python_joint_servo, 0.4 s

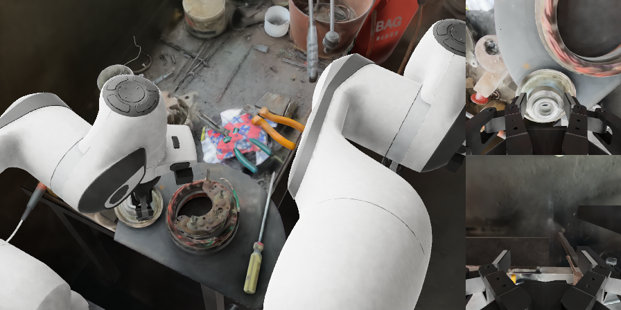R joints -16 -17 14 -134 5 117 41, 455 -232 306, -1 0 -100, -100 0 1, 85. L joints -1 -55 -25 -167 -15 110 -5, 239 137 245, -3 12 -99, -76 -65 -5, 46. Camera -29 -182 1102, 43 22 -88, 45 -89 0
right.servo_j([-0.280, -0.298, 0.252, -2.336, 0.079, 2.041, 0.714])
right.gripper.move(0.085)
left.servo_j([-0.023, -0.961, -0.438, -2.909, -0.264, 1.919, -0.092])
left.gripper.move(0.046)

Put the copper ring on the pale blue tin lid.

left.servo_j([-0.018, -0.938, -0.453, -2.896, -0.262, 1.919, -0.101])
left.gripper.move(0.059)
